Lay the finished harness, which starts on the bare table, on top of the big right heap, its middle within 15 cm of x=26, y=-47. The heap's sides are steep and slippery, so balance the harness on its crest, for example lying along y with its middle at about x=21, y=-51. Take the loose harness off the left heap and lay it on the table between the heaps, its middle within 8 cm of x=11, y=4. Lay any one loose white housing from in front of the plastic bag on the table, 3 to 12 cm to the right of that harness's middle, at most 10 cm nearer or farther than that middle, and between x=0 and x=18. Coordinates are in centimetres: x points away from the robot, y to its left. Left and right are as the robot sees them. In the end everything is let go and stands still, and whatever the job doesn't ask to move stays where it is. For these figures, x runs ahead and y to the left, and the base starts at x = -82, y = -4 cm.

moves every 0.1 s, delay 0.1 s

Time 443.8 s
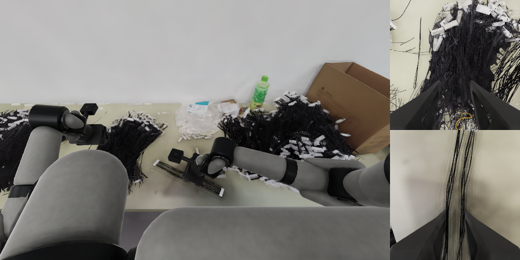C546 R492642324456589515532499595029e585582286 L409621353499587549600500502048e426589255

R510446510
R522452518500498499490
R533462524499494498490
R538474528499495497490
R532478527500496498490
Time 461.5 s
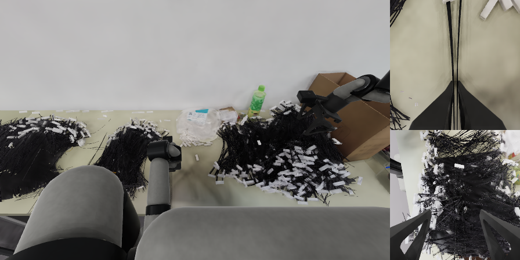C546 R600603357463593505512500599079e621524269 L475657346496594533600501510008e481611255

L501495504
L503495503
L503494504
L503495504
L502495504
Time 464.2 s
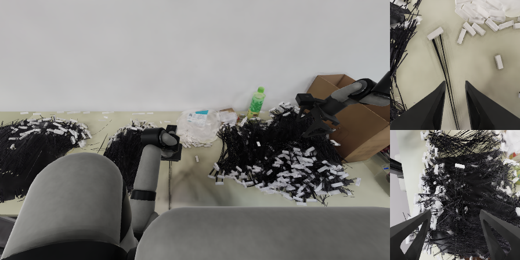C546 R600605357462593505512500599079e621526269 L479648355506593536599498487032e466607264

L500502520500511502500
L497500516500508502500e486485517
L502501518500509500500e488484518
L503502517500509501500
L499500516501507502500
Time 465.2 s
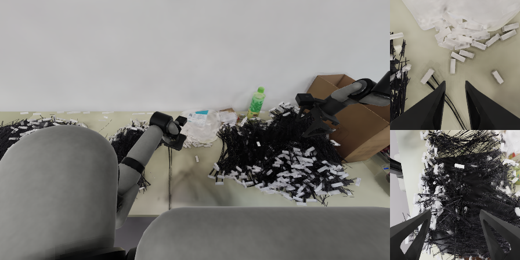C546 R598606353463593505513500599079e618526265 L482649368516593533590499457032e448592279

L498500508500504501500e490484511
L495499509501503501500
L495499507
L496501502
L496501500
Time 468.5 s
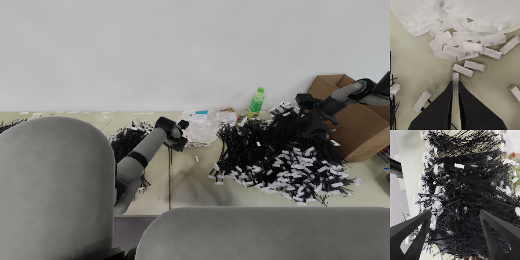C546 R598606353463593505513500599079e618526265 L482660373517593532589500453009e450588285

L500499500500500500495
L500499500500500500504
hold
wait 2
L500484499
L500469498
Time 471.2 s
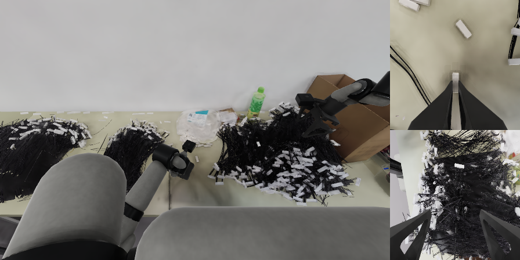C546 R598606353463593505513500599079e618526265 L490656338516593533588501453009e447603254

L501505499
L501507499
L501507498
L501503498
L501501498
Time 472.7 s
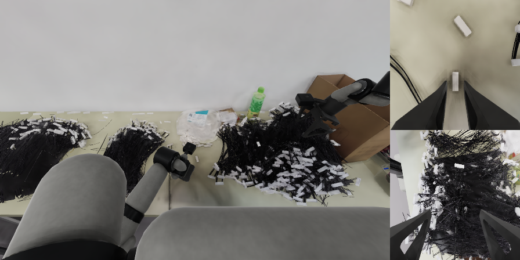C546 R598606353463593505513500599079e618526265 L490659338517593533588501453028e447603254

hold
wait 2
L500486500
L500473500
L492459508504498498540
L483454514507494498540
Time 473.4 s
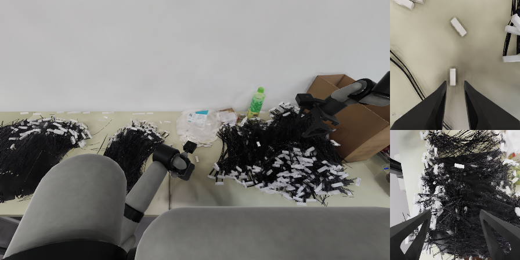C546 R598606353463593505513500599079e618526265 L490653337518593533588500453035e447603253

L478454516509493497537
L479458514508493496518
L481466512507494496507
L487471510506495496500
L494484504503497498500
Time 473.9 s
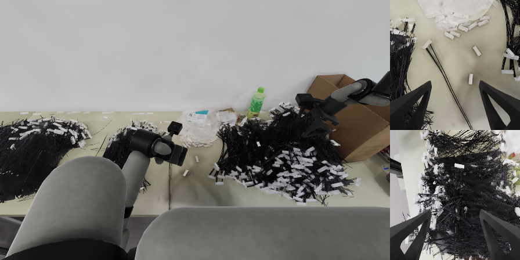C546 R598606353463593505513500599079e618526265 L480633345517586547593501463078e447604252

L498493501
L500497499
L500497499
L500497500
L499497500
L500497500
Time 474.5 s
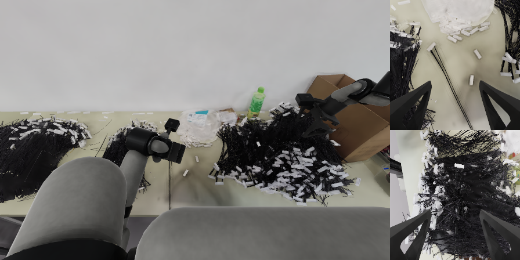C546 R598606353463593505513500599079e618526265 L479631346518585549594501465078e447604252

L500498500
hold
hold
hold
hold
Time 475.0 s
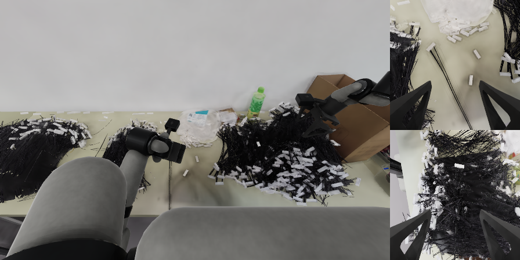C546 R598606353463593505513500599079e618526265 L479630346518585549594500465078e447604252

hold
hold
hold
hold
hold
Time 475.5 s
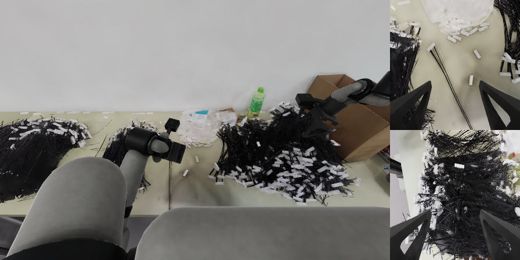C546 R598606353463593505513500599079e618526265 L479630346518585549594501465078e447604252

hold
hold
hold
hold
hold
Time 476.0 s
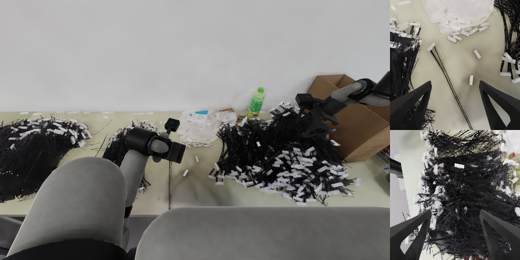C546 R598606353463593505513500599079e618526265 L479630346518585549594501465078e447604252

done
